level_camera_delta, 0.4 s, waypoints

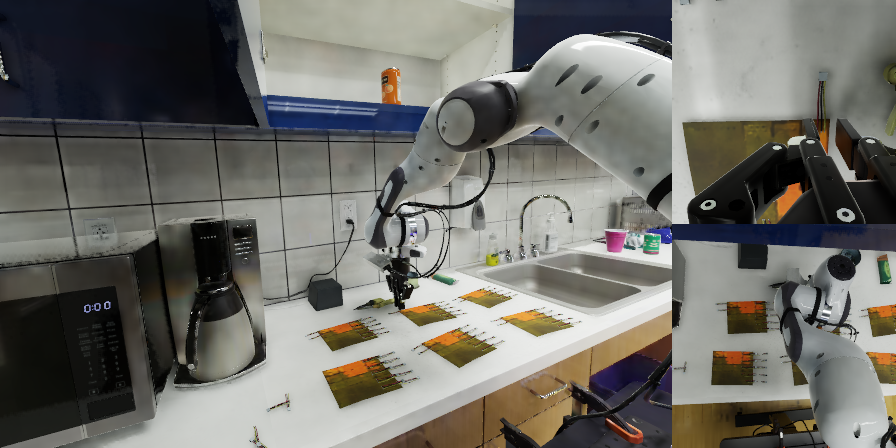R 192 396 862, 1 100 1, -32 -1 95, 20. Camera 424, -1 13 99, 100 5 0

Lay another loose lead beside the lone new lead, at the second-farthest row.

R405481392498442500499
